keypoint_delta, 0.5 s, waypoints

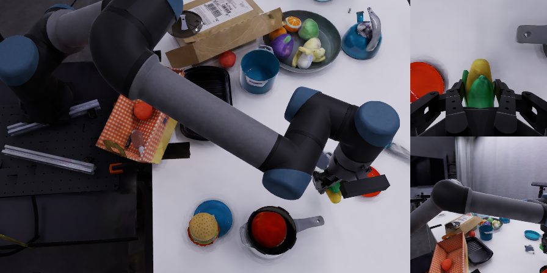R 305 847 288, 1 100 -8, -98 -1 -20, 43. Camera 926, -1 89 45, 100 1 0

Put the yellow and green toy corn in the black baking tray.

R346474636465501499546501505
